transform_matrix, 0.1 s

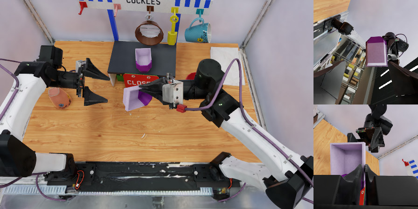R 196 -3 362, -4 100 0, 71 3 70, 6. L 232 130 297, 9 -95 -31, 47 -23 85, 84. Camera -112 -39 855, 46 -1 -89, 0 -100 2
right matrix: -0.701 0.712 -0.042 0.196 -0.028 0.032 0.999 -0.003 0.713 0.701 -0.002 0.362; gripper: 0.006
left matrix: 0.879 0.469 0.088 0.232 0.220 -0.234 -0.947 0.130 -0.423 0.852 -0.309 0.297; gripper: 0.084

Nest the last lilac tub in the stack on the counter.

right matrix: -0.655 0.755 0.030 0.208 0.016 -0.026 1.000 -0.006 0.756 0.655 0.005 0.359; gripper: 0.000
left matrix: 0.921 0.327 0.213 0.249 0.359 -0.496 -0.791 0.195 -0.153 0.805 -0.574 0.259; gripper: 0.085
